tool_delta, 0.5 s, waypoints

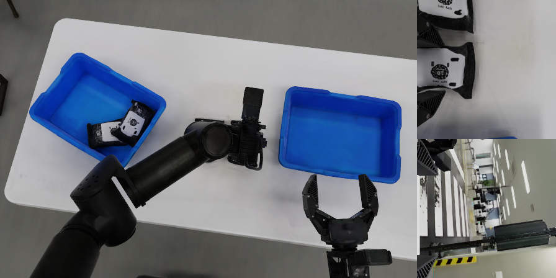R 274 837 217, -3 -10 99, 99 12 4, 103. L 98 1074 357, 4 94 33, 99 1 -14, 60. Camera 1110, 0 95 32, 100 0 0

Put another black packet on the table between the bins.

L495502511500500500459
